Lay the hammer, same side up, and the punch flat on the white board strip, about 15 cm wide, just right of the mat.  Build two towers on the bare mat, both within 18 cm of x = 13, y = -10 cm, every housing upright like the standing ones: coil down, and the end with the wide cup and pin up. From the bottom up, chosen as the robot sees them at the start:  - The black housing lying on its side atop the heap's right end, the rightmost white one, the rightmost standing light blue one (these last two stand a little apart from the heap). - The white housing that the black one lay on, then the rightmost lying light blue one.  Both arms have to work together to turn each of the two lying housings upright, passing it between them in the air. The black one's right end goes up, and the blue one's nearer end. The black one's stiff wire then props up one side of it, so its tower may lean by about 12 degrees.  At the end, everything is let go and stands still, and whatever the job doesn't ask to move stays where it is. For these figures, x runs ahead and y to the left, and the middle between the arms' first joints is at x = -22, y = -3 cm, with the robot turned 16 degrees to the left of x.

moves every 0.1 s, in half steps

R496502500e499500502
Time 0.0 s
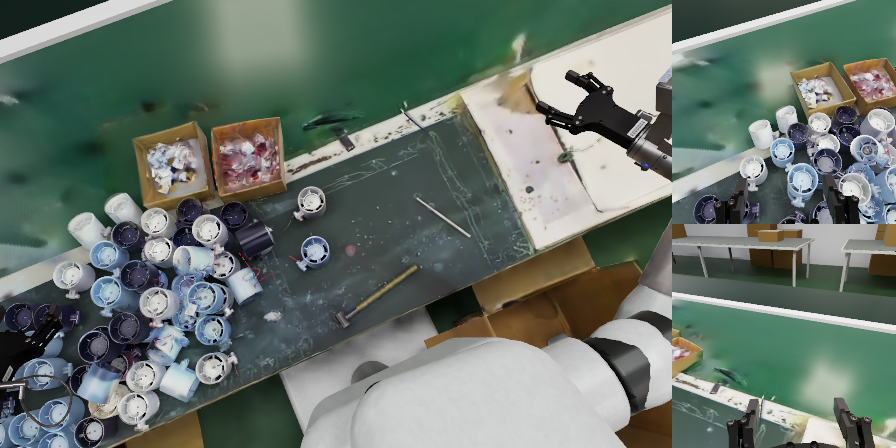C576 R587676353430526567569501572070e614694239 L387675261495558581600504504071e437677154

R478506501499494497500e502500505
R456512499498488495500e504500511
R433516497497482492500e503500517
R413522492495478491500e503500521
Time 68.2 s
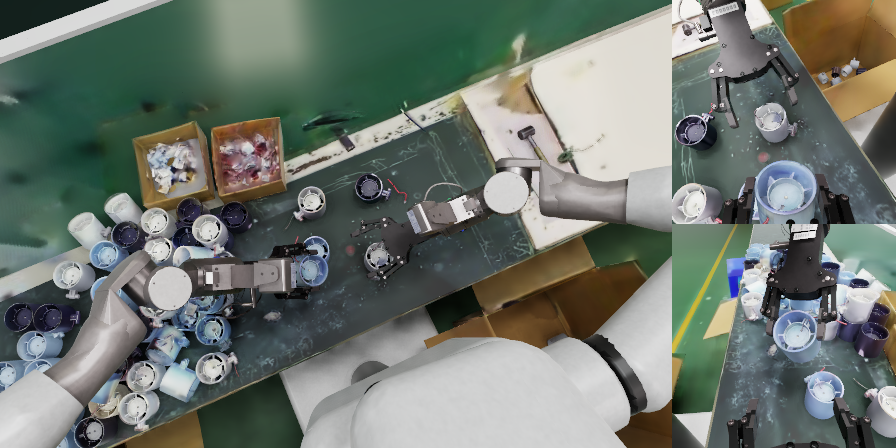C576 R509710288414539467464499593070e633641294 L490707281579560516508515401056e401632206

R491498496494500508500 L514494502495486482490
R495502496496500505500 L512494499497492488490
R496500494497500505500 L509496500497492488490
R496500494 L511494501498490486490
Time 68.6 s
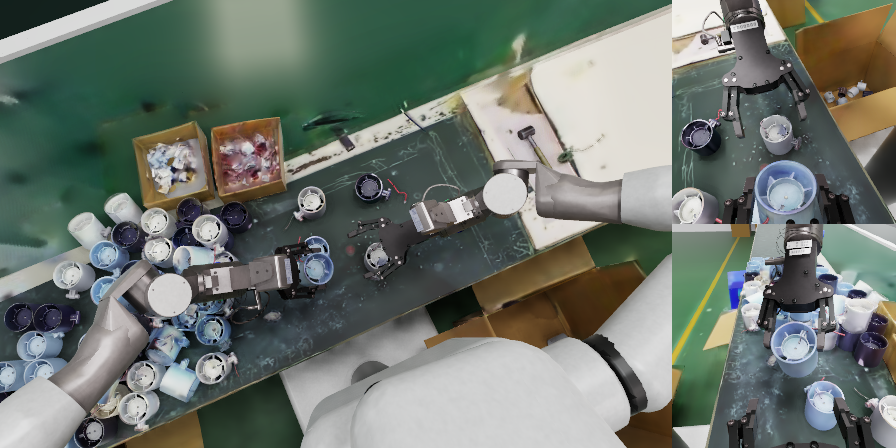C576 R508709287412535466464499593070e632642295 L493706282582553520517512402056e401633205

R495502496496500505500 L509496500498490486490
R495500496497500505500 L509496500498490486490
R497502496498500504500 L509496500497492488490
R497500496498498504500 L510496498496492489490
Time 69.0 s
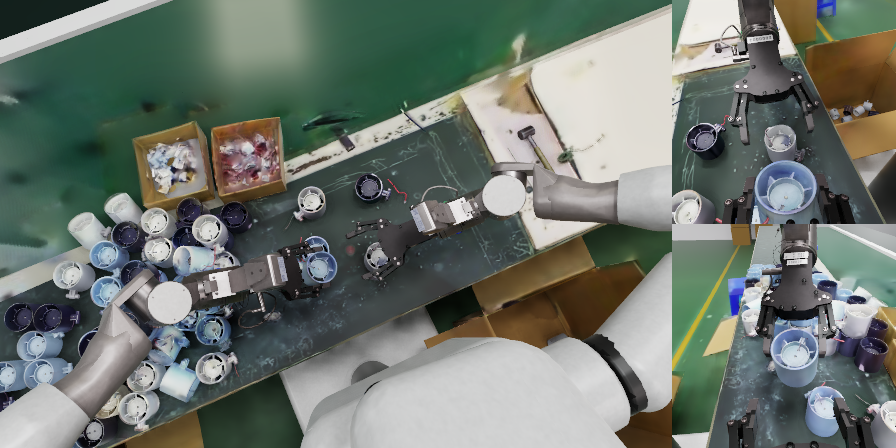C576 R507708287411531466464499593070e631642295 L494705282585546525524508403056e401635203

R497500496 L511496501497492488490
R497500496496500503500 L511496501498490486490
R497500496 L509496500497490488490
R497502496498500504500 L507496499496492489490
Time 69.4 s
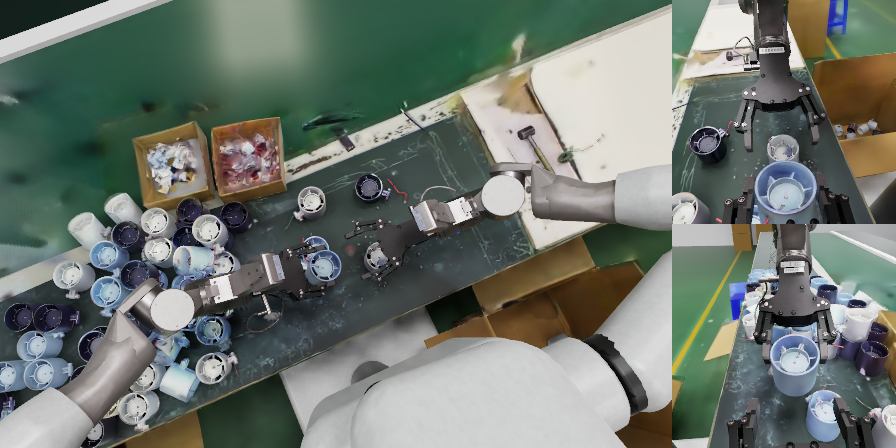C576 R507708287411529465464500593070e630643296 L496705283587540530531503405056e401637202

R497500496 L509496500499492488490
R497502496498500504500 L509496500498492486490
R497500496 L508498497498494490490
R499504497
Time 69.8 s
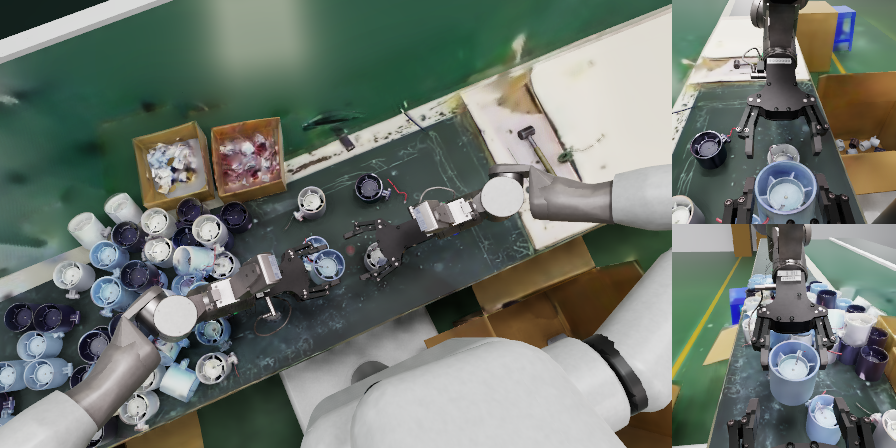C576 R506707286410527465464499593070e630643296 L497704283587535534536500407056e401638202

hold
hold
hold
hold
hold
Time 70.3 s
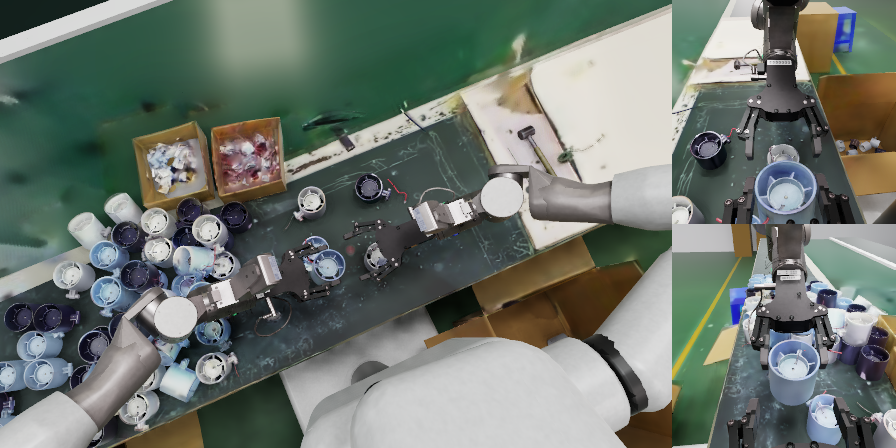C576 R506708286410527465464500593070e630644296 L497704283587534534536500407056e401638202

hold
R482504491497500501500
R465508486
R459510479
R466510484
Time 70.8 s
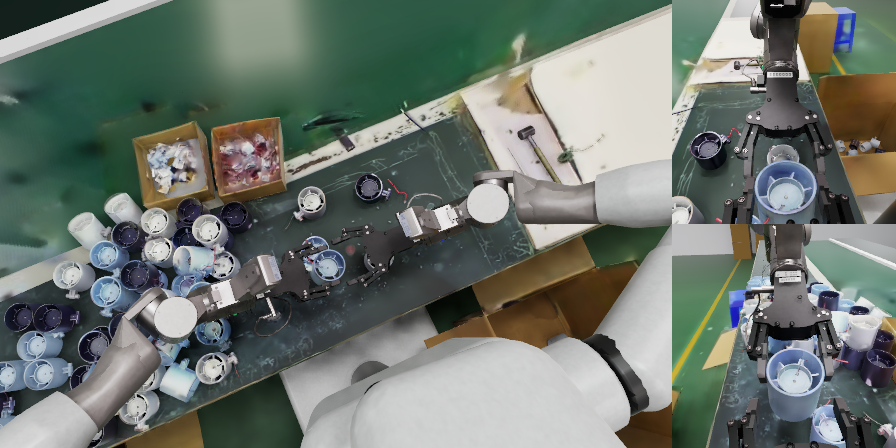C576 R501709284410526465464501593070e626646299 L497704283588534534536500407056e401638202

R476506489
R482504491
R481504493
R483504494
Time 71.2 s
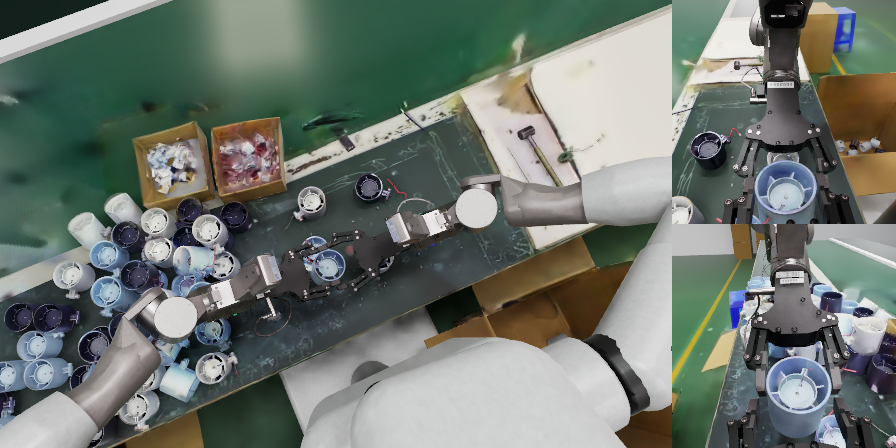C576 R497710282410526465464501593070e622648302 L497704283588534534536500407056e401638202

R489504495
R491502496
R490502498
R490502498
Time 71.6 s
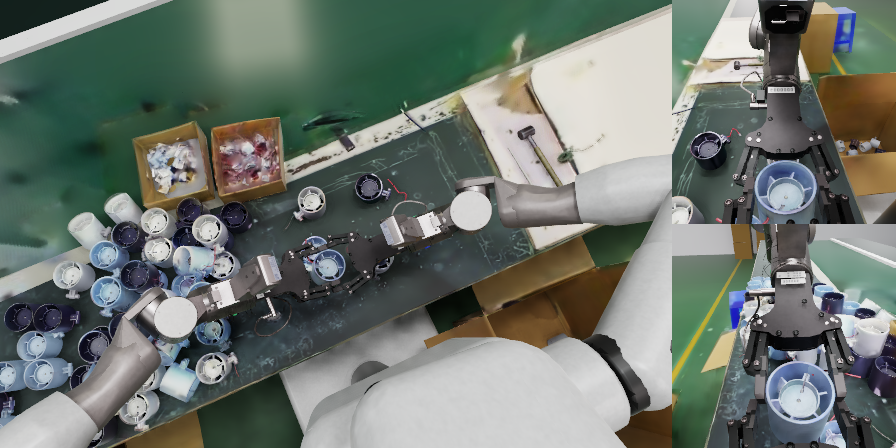C576 R494711281410526465464501593070e621649303 L497704283588534534536500407056e401638202

R490504498
R490502498
R494502499
R497500501498498499471
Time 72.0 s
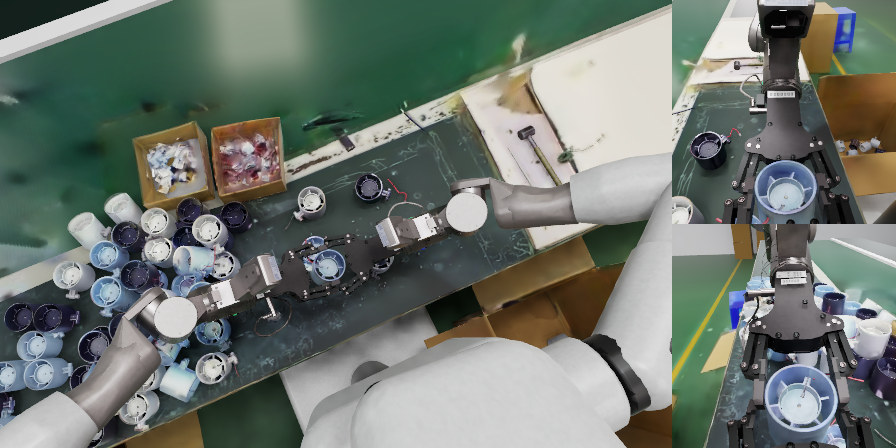C576 R493711281410526465464501593070e619650303 L497704283588534534536500407056e401638202

R500500500498500499471
R498498499500500500480
R498498499502500501485
R500498500500500500485
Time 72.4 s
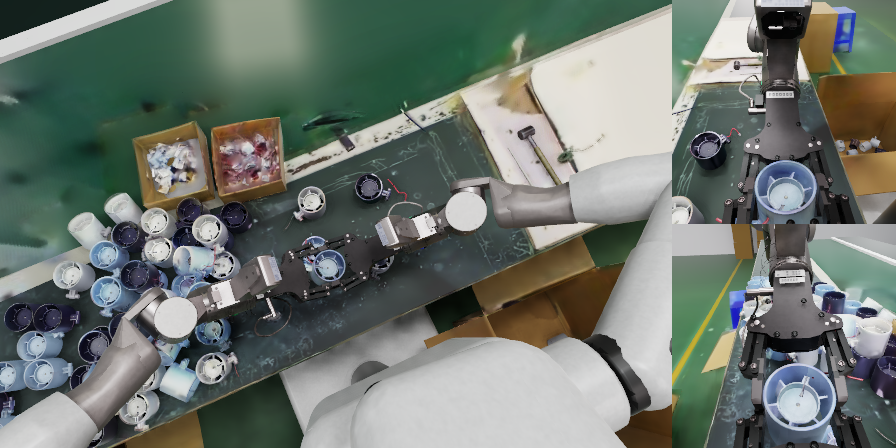C576 R493712281410526465464502593056e619650304 L497704283588534534536500407056e401638202

R500498500500500500485
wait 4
L499500502500500500516
L499500502500500500516
L498500499500500500513
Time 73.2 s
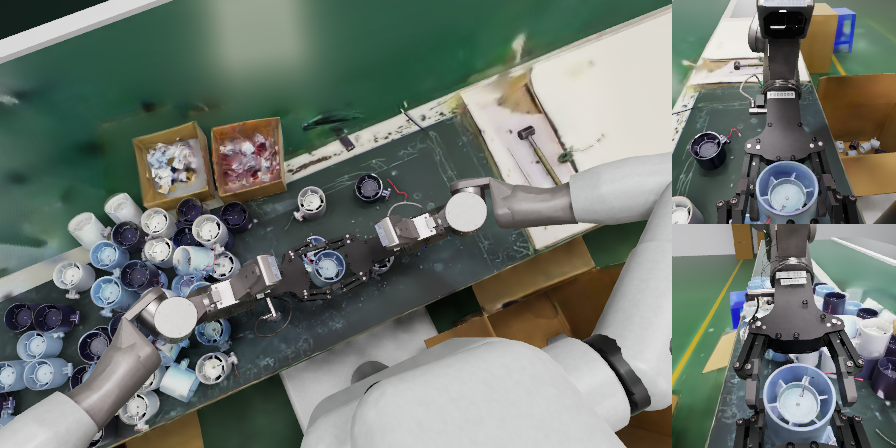C576 R493711280410526464464502593056e619650303 L497704283588534534536500407068e401638202

hold
hold
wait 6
R521508508
R541516517
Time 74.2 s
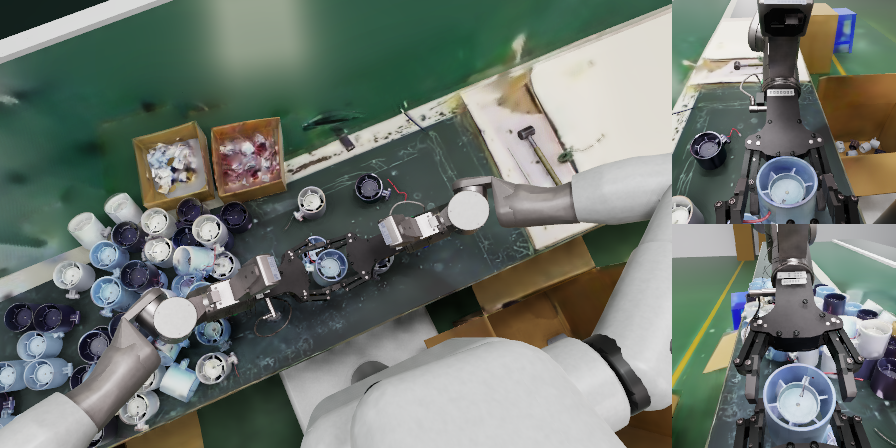C576 R495712281410525464463501593056e621649303 L497704283588534534536500407070e401638202

R559526525503500493490
R565528526505500489490
R568524530505502489490
R542516520503502493490
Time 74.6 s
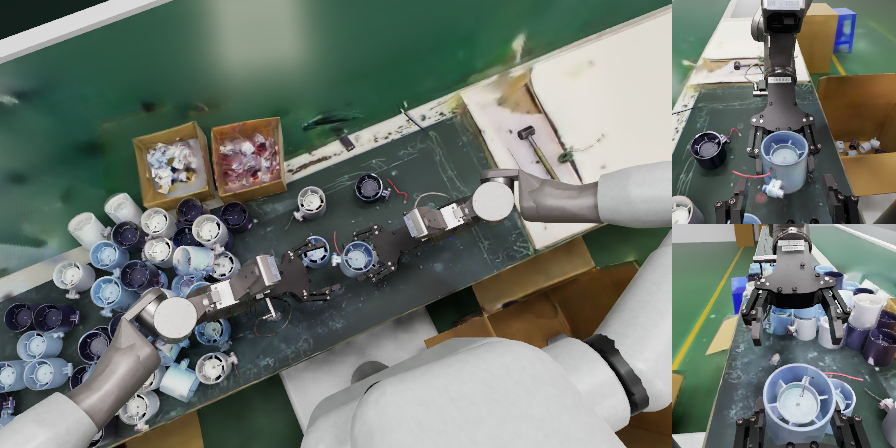C576 R507716286412531465463501593056e627646298 L497704283588534534536500407070e401638202

R536516517504502491490
R540518514505500489490
R542520518505502489490
R533516514504500491490
